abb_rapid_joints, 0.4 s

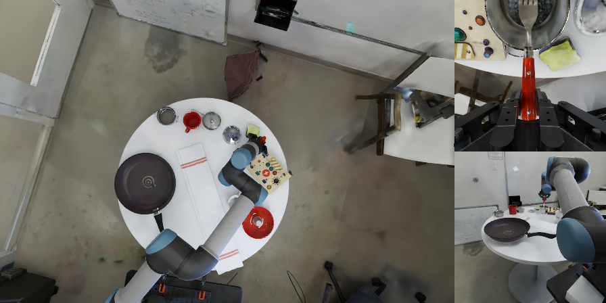R joints -202 -23 42 -140 -96 189, 942 -264 128, 44 -29 -85, 54 84 -1, 17. Camera 777 -140 1508, 5 1 -100, 28 -96 0
MoveAbsJ [-202.0,-23.2,42.4,-140.2,-96.0,188.9], vmax, fine, tool0;
g_MoveTo 17.4;

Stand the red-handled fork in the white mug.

MoveAbsJ [-204.2,-40.0,61.9,-149.4,-95.3,186.7], vmax, fine, tool0;
g_MoveTo 0.4;
